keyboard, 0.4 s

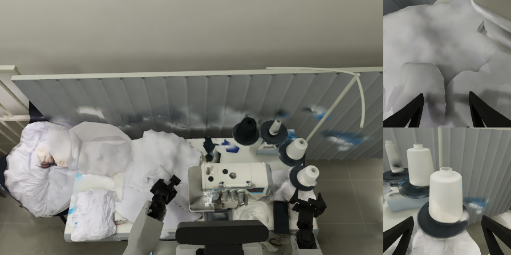R 489 1176 341, 33 13 94, 94 -1 -33, 89. L -136 1270 410, 13 71 69, 75 39 -54, 57. Camera 1250, -1 87 49, 100 1 0

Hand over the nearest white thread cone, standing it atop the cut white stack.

L> d1 f1 x11
